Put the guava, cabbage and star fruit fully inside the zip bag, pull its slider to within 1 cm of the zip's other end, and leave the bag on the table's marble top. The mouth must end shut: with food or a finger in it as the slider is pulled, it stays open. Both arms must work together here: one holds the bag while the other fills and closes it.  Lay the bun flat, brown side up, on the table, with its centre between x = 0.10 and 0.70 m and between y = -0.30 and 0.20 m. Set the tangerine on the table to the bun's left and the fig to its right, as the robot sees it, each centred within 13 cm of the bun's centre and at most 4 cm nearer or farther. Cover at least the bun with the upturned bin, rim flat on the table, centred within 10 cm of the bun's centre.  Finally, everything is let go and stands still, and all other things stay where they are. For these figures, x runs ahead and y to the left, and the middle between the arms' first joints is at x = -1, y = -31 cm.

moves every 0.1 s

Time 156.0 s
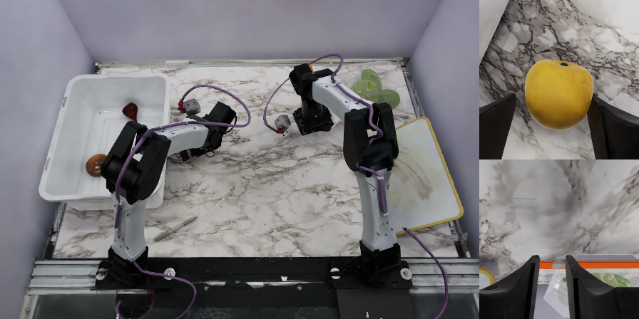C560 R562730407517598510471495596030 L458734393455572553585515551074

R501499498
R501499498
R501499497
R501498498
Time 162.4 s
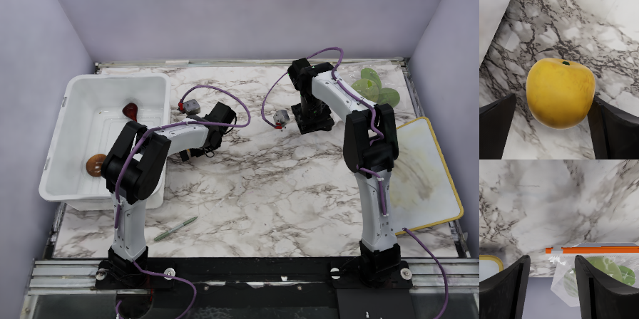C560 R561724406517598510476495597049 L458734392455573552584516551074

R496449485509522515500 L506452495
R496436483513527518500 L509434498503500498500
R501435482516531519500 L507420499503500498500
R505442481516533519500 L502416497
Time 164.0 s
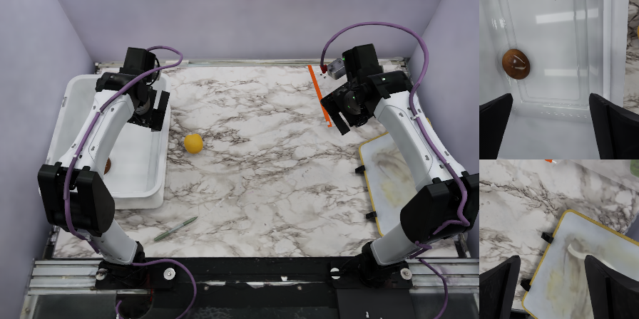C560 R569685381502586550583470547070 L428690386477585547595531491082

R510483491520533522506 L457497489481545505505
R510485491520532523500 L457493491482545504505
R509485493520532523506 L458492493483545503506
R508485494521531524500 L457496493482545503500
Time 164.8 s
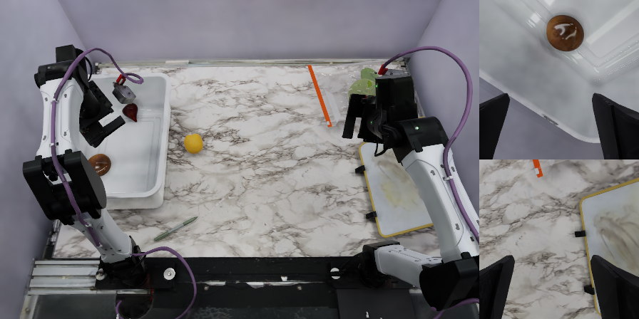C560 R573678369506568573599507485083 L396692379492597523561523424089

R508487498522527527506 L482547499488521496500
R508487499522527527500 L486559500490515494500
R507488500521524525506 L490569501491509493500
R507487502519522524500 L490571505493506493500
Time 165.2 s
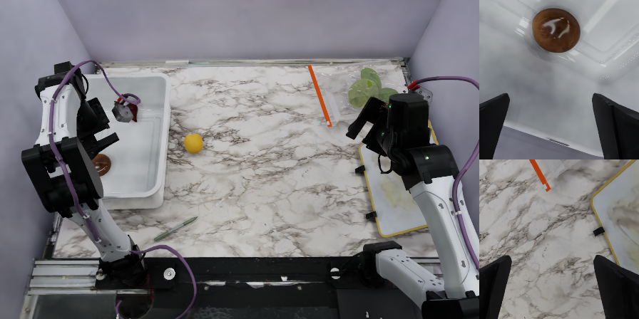C560 R574675365510558581588533466090 L391707376496599511552512415089

R506489505516517519500 L491562508496504494500
R506492507513514515500 L492554508498503494500
R504495509510509509500 L495541507500502495500
R504496510508506505500 L498532505500502495500
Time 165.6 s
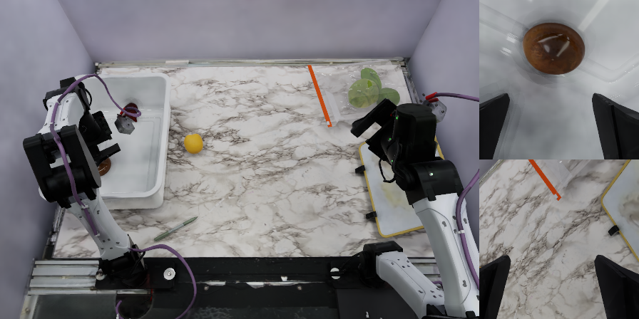C560 R575673363512551585579547461091 L388721377497600507550508414089

R504497510506504503500 L501521504500502495500
R504498510505503501500 L503515503500502495500
R504498509505503501500 L504512500499501495500
R504499509505502500500 L504511499499501495500
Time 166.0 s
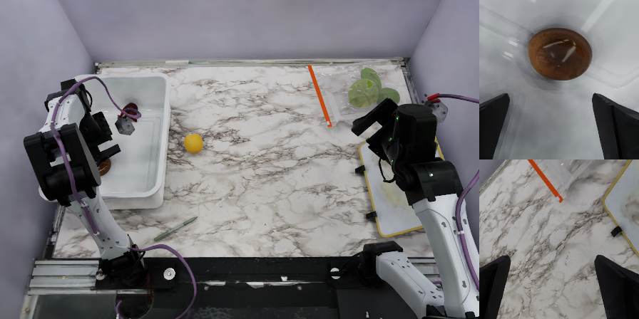C560 R575673364512550585577549460091 L387723379497600509550509414089

R504498508504502500500 L505511497498501494500
R503496507504501500500 L505511497498501494500
R501494505504501500500 L505511497498500495500
R500496503 L504507498499500496500
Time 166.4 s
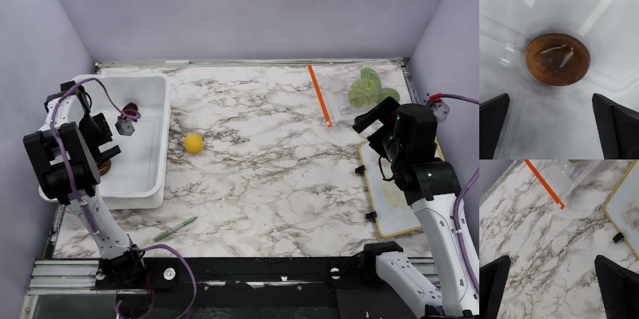C560 R576672366514547587576551460091 L387725379500600508550507413089

L503503499
hold
R499502499
R499502499
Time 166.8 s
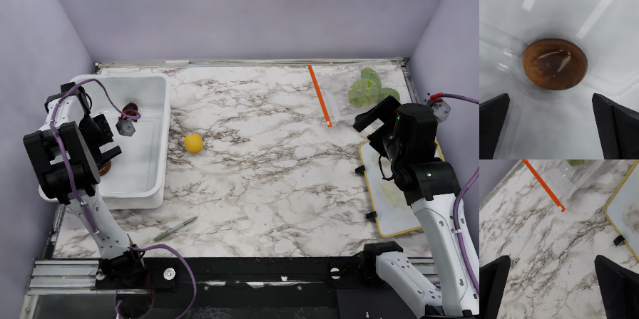C560 R576672366514547587576551460091 L388726379502600508550506413089

R499502499
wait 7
L498503499
L497507498
L497510497
L497511497
L498512499
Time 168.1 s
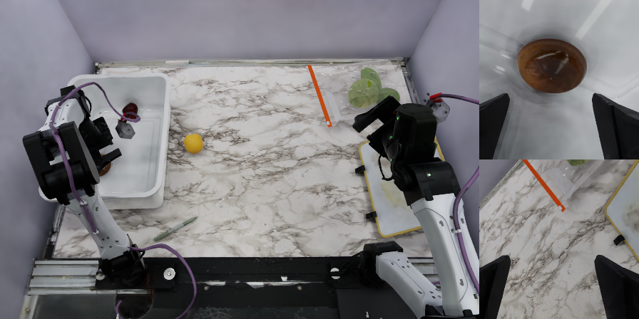C560 R576672366514547587576551460091 L387728377502600508550505414089

L499514501
L499516502
L499519502
L499519502
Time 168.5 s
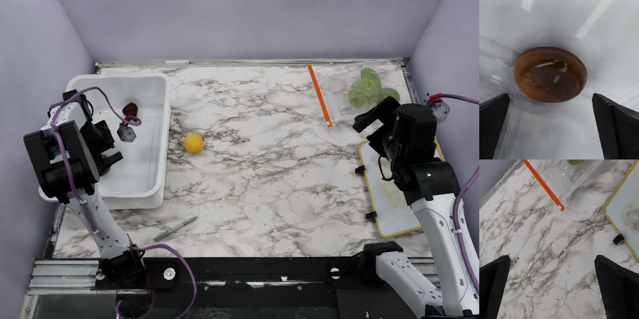C560 R576672366514547587576551460091 L387732377502600508550506414089

L499518502
L499513502
L499509502
L499505502
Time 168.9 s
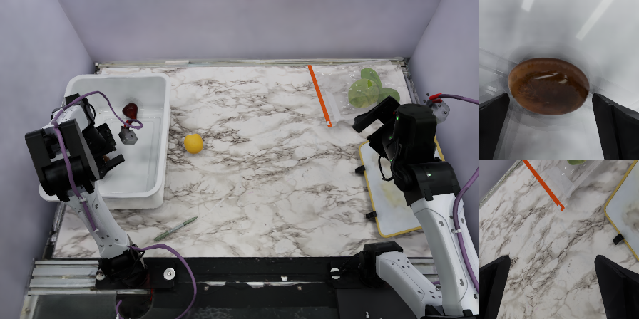C560 R576672366514547587576551460091 L387736377502600508550506414089

L500503502
L500503500
L500503500
L501503499
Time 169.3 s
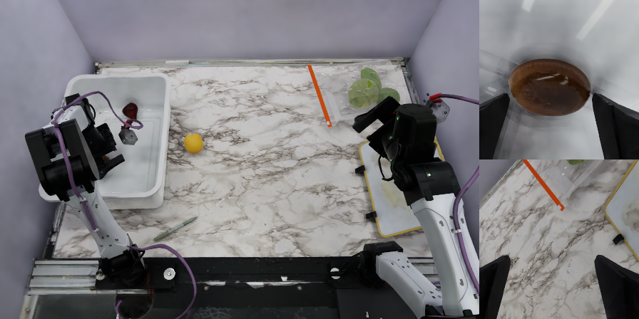C560 R576672366514547587576551460091 L387736378502600508550506414089

L501502499
hold
hold
hold
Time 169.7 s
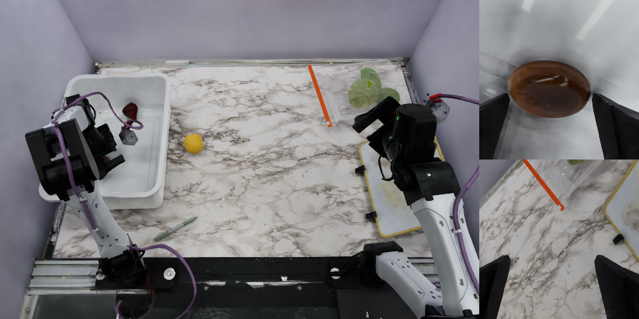C560 R576672366514547587576551460091 L387737378502600508550506414089

L500500500500501501473
L500500500500501501473
L500500500500500501479
L500500500499500500491
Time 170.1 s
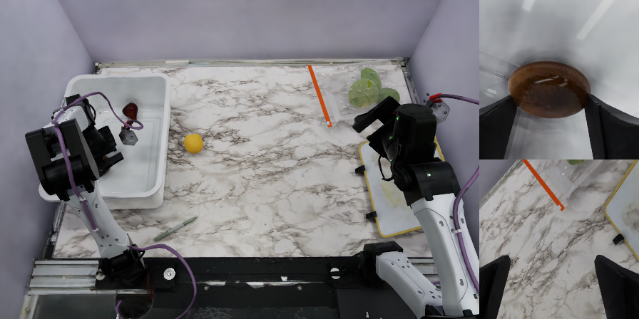C560 R576672366514547587576551460091 L387737378502600508550506413071

L500500499499500500491
L500500499499500500491
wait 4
L499494500
L499488500
L499473500
L500458502
L502440505503500501490
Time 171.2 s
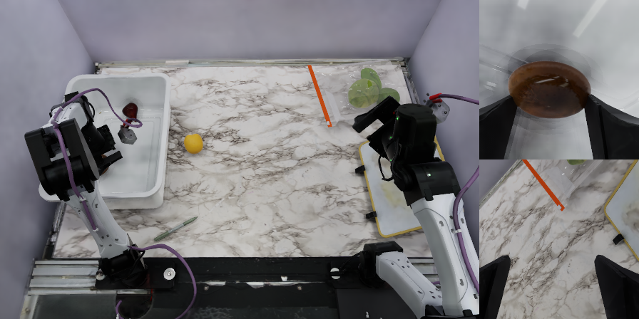C560 R576672366514547587576551460091 L387734377502600505550503413071

L505427505505500502490
L511415504508500502490
L517408504509500503490
L524408503510500503490
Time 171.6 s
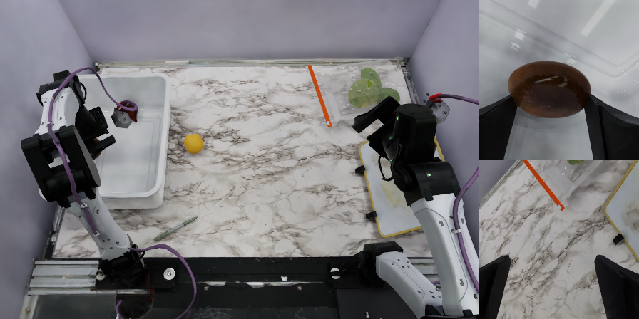C560 R576672366514547587576551460091 L387716380500600510549509413071

L528411501509499502490
L537425499508501501490
L544436499507504501490
L559456500506508500490
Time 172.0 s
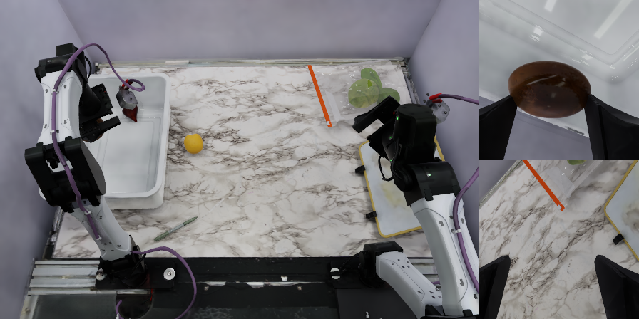C560 R576672366514547587576551460091 L396695383498598518545517412071

L569469502505512499490
L575479505506514499490
L577484507506515498490
L577486509507515498490
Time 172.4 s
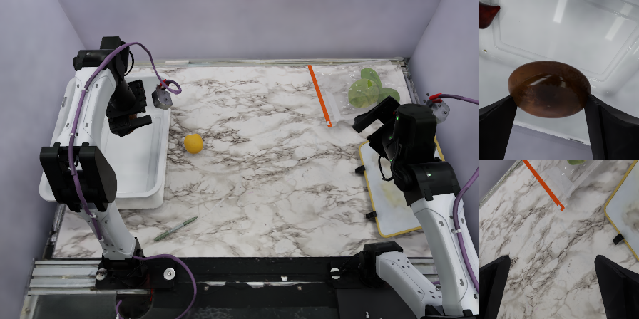C560 R576672366514547587576551460091 L419691385501598518527517405071

L576488509507515498490
L575488511507515498490
L575489515507515497490
L576490519507515496490
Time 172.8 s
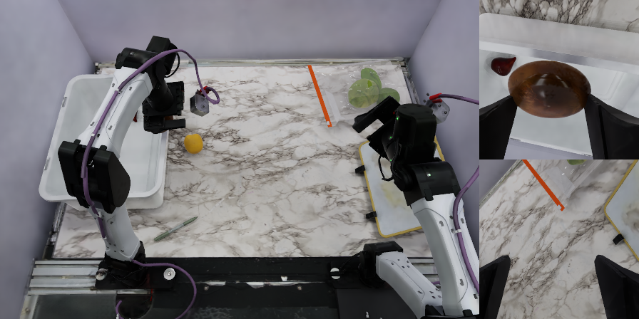C560 R576672366514547587576551460091 L447690386506598519505519402071

L577493519506515496490
L573499517505514497490
L570502515504514497490
L555517511500510499490
